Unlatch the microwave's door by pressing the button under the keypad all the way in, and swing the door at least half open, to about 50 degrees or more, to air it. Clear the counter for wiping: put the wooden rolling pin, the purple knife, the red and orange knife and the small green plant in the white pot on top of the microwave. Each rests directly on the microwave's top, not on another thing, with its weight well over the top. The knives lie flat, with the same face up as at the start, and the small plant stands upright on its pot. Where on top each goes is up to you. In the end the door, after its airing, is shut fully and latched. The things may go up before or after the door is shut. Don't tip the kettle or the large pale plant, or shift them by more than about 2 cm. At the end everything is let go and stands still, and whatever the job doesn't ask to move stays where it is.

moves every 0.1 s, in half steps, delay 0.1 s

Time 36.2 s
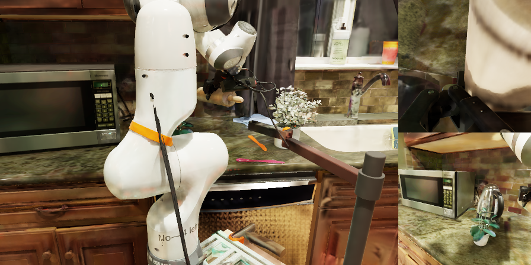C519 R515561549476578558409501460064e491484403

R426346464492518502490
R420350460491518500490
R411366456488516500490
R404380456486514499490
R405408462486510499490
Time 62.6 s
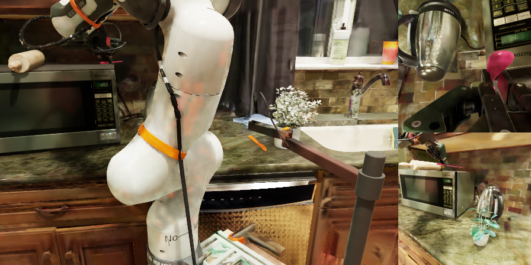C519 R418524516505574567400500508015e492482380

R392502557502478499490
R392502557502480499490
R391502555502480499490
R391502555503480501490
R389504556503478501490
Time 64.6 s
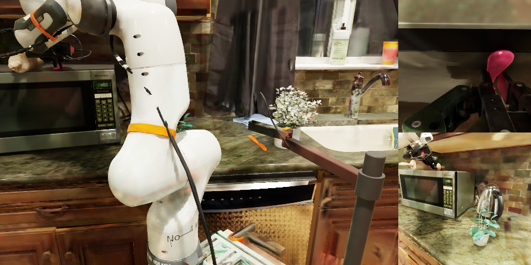C519 R366530535481573566404500473015e462488409

R494512522502498499520
R495510516500500500512
R499508510
R500508504
R500508500
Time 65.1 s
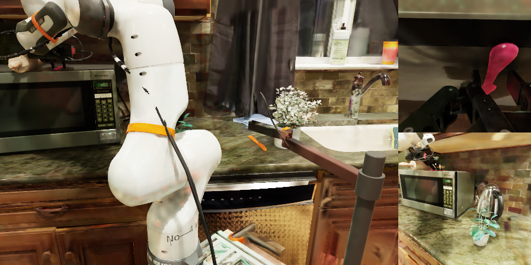C519 R365531538481572567404500472035e461489410

R501508497
R501508497
R501508497
R501508497
R501508497
R503486485
R508464473
R515430445
R524396417
R523402423
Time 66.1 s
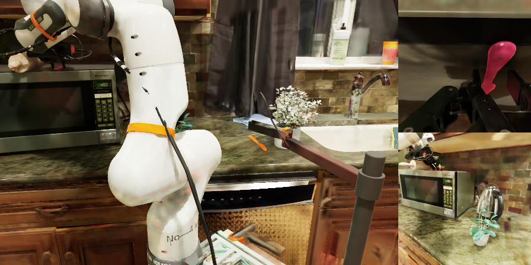C519 R365528536481573566404500473035e462488409

R523422439
R521452460
R517476474
R514484480
R514482480
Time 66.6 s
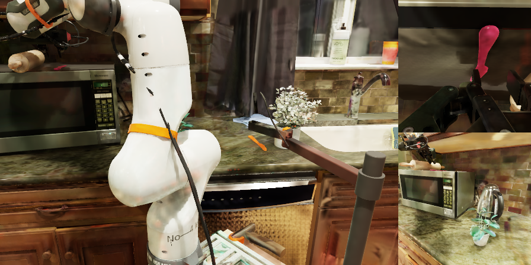C519 R366520530481573566404499473035e465486405

R514480480
R511482482
R509490488
R504496495
R501502502
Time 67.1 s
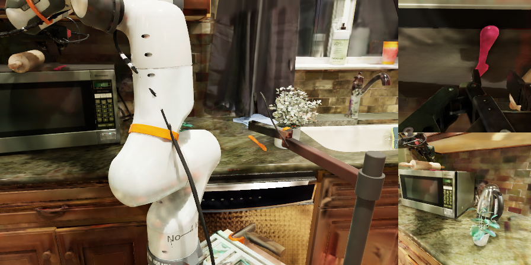C519 R368517528481573566404499473035e467486403

R498504505
R498502505
R497500506
R497498506
R497498506
R497498506
R497498506
R496498505
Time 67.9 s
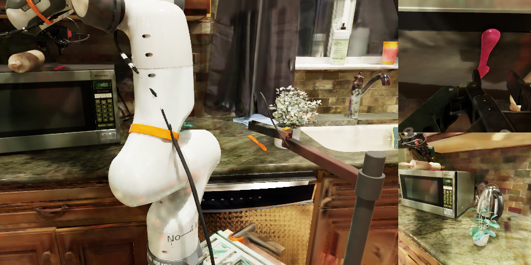C519 R369518527481573566404500473035e468485403

R524500509503492501500
R554502513503482501500
R581506516502476503500
R602508513500472504500
R609508505498472505500
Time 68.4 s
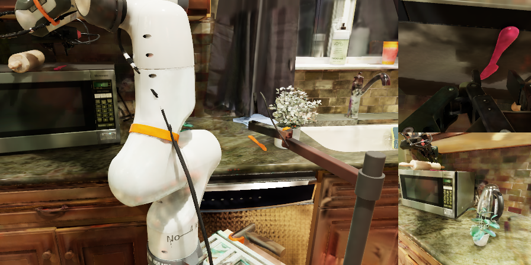C519 R374518531478572566406502466035e470485402

R606508497499472507500
R602510493499474507500
R602512493501474506500
R600514494501476506500
R599514497501478506500
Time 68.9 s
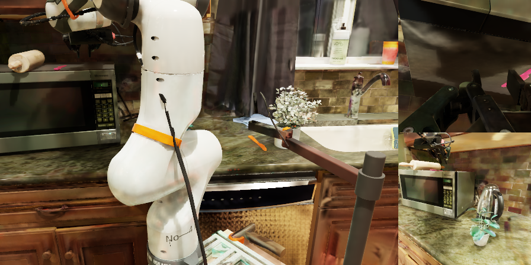C519 R395520535467573560413502450035e480483396

R598514499502480508500
R594514500502480508500
R591516499502482508500
R590518500502484508500
R586518502502486508500
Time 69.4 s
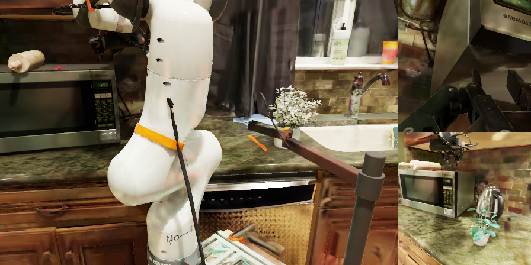C519 R413524537461573557419503442035e487482393

R586518502503488510500
R584520503501490511500
R584520503501492511500
R585522504500494509500
R583524504500496509500
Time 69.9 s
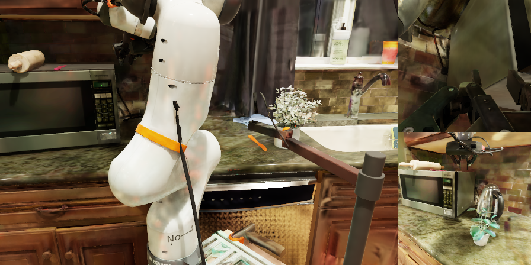C519 R430528541458572555422502437035e492482392

R581526505500496509500
R580528503500500509500
R581530505500502509500
R579530506500504509500
R578532508502508508500
